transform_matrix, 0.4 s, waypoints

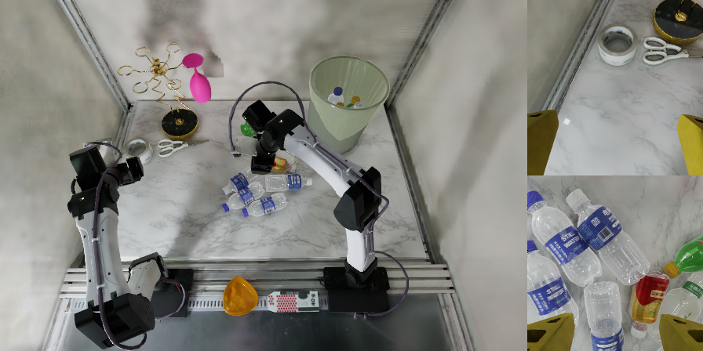R 327 2 204, 21 27 -94, 98 -4 21, 53. L 273 403 251, 74 23 -63, 30 -96 0, 81. Camera -166 -6 965, 50 -1 -87, -1 -100 1
right matrix: -0.015 0.977 0.212 0.327 0.963 -0.043 0.265 0.002 0.268 0.208 -0.941 0.204; gripper: 0.053
left matrix: 0.604 0.295 0.740 0.273 0.187 -0.955 0.228 0.403 0.775 0.001 -0.632 0.251; gripper: 0.081

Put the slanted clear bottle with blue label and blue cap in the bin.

right matrix: -0.441 0.897 -0.034 0.264 0.886 0.441 0.143 0.082 0.143 0.033 -0.989 0.127
left matrix: 0.603 0.295 0.741 0.273 0.187 -0.955 0.228 0.403 0.775 0.001 -0.632 0.251; gripper: 0.082
